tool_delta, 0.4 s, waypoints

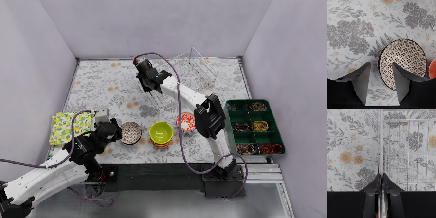R -100 743 546, -35 72 60, 86 0 51, 5. L -238 765 309, 4 62 79, 98 -19 10, 40. Camera 888, -1 88 48, 100 1 0

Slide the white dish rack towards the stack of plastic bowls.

R501501499499502502495 L481499515498498502501
